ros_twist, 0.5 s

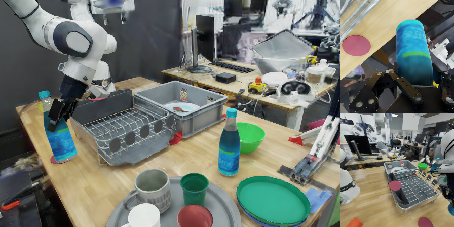R 299 219 188, -57 -3 -82, -47 -81 35, 64. Camera 236 -520 515, 51 75 -42, 81 -58 -6

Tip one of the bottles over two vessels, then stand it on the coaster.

twist: {linear: {x: -0.003, y: 0.144, z: -0.021}, angular: {x: 0.42, y: 0.07, z: 0.21}}
gripper: {position: 0.024}
